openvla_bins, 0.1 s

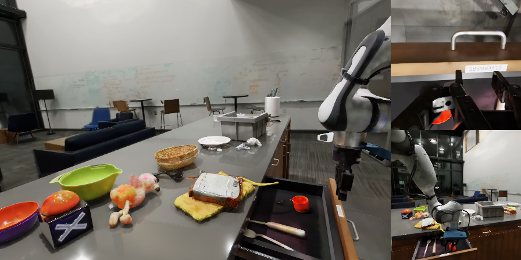R 488 218 653, -4 99 10, -47 7 -88, 39. Camera 377, -6 -98 -21

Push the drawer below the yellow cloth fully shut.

133 130 123 127 128 129 94
